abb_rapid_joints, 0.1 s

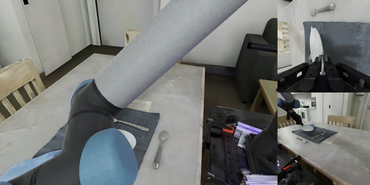R joints -153 -57 101 -105 -136 -143, 483 193 93, 2 -79 -61, -2 61 -79, 5. Camera 298 462 507, 24 -79 -56, -96 -29 0
MoveAbsJ [-153.4,-57.3,100.8,-104.7,-136.0,-143.0], vmax, fine, tool0;
g_MoveTo 4.9;

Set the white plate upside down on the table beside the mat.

MoveAbsJ [-153.7,-57.5,101.0,-104.8,-136.3,-140.9], vmax, fine, tool0;
g_MoveTo 0.0;
